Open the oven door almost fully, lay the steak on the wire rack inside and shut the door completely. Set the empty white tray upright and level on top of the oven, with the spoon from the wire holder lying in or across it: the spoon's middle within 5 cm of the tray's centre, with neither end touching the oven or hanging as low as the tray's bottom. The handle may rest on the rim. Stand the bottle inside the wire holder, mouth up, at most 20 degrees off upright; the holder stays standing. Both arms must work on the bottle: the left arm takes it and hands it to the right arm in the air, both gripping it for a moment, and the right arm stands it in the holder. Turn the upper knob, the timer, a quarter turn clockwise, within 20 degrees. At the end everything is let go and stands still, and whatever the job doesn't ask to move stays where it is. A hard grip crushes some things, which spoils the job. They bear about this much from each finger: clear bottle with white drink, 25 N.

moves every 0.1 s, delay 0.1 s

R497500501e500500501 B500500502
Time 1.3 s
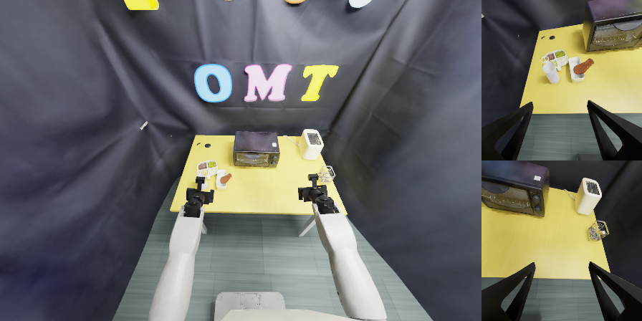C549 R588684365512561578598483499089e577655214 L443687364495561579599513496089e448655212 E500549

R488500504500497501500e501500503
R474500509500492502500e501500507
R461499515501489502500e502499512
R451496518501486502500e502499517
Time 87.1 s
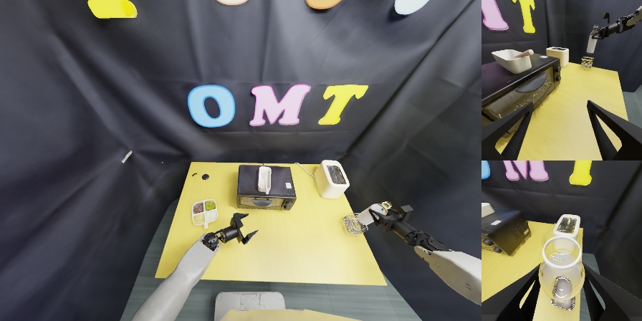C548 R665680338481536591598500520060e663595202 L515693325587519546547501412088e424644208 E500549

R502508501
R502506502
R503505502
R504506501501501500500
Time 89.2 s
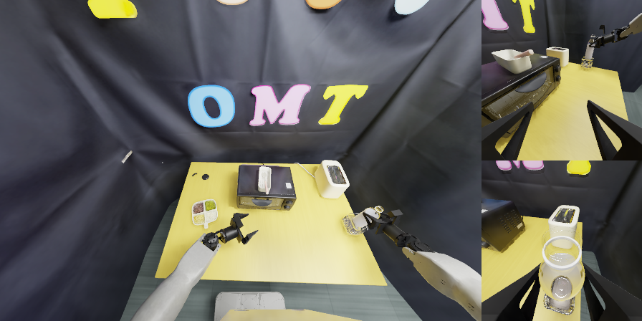C548 R667697340482536591598500519060e654610207 L515693325587519546547501412088e424644208 E500549

R501524503
R500520503
R501518502
R501515504
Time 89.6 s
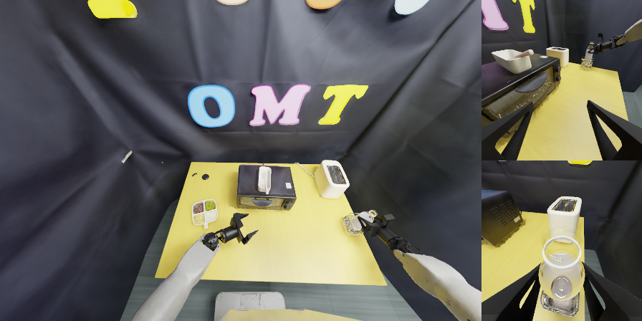C548 R667707340482536591598501519060e648617211 L515693325587519546547501412088e424644208 E500549

R501513502
R499511501
R499507501
R500505501
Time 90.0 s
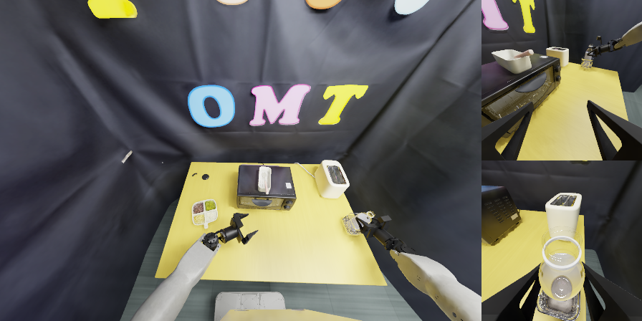C548 R667711340482536592598501519060e645621214 L515693325587519546547501412088e424644208 E500549

R501505501
R501507500
R500507500
R499507501
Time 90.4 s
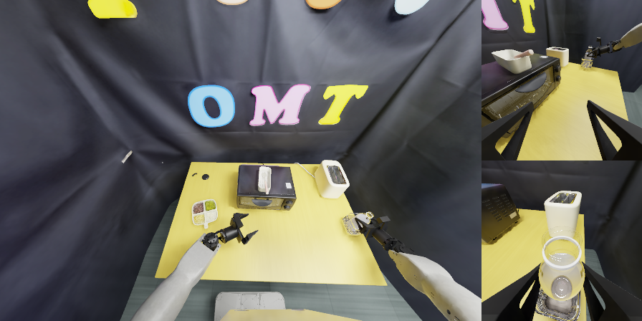C548 R667714340482536592598500519060e644622215 L515693325587519546547501412088e424644208 E500549

R499504501
hold
hold
hold
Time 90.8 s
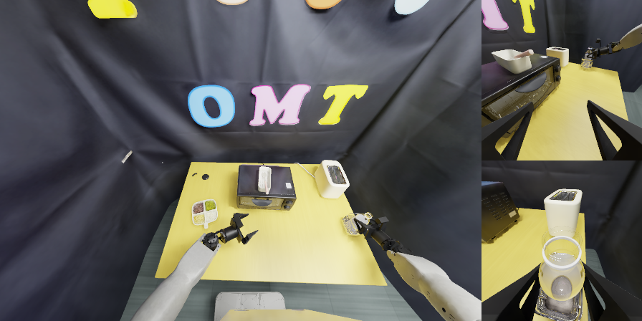C548 R667715340483536592598501518060e642623216 L515693325587519546547501412088e424644208 E500549

R500500500500501500528
R501499500500501500528
R501500499500500500518
hold
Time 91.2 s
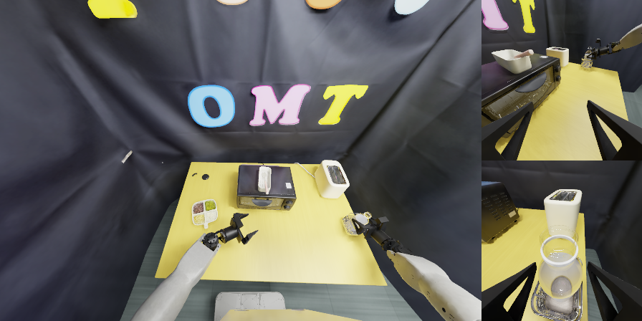C548 R667715340483536592598501518086e642623216 L515693325587519546547501412088e424644208 E500549

hold
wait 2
R502496492
R503491485
R505485475
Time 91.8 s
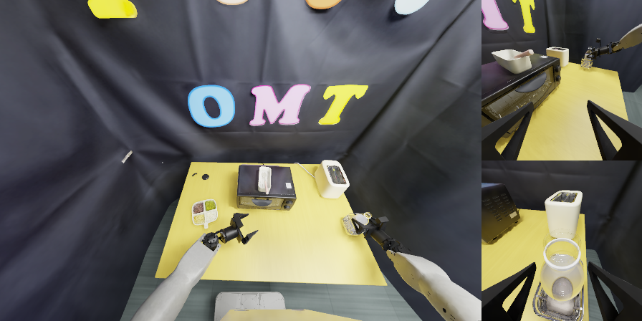C548 R665713340481534592598501519086e644622214 L514693325587519546547501412088e424644208 E500549

R508489477
R508488474
R506490480
R502479484
